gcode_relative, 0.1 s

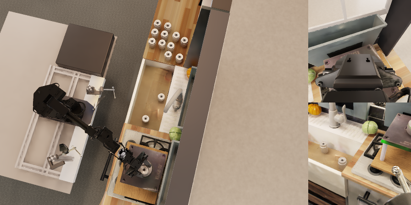R 367 -154 202, 67 -30 -67, -40 -92 2, 34. Camera 399 -114 1241, -5 20 -98, 97 24 0

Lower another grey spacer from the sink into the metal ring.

G91 G1 X2.7 Y-0.3 Z15.9 A-0.6 B-1.3 C0.1 S0.0
